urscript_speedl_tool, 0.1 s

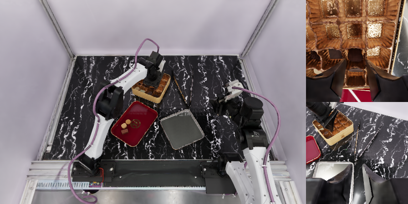R 263 691 432, -41 25 88, 91 0 42, 22. L -3 875 638, 18 90 39, 91 0 -42, 39. Camera 938, 0 86 52, 100 0 0

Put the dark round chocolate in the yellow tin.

speedl(in_tool([0.000, 0.000, 0.000, 0.00, 0.00, 0.00]), a=5) # right
rq_move(191) # right
speedl(in_tool([0.018, 0.005, -0.051, 0.00, 0.00, 0.00]), a=5) # left
rq_move(144) # left
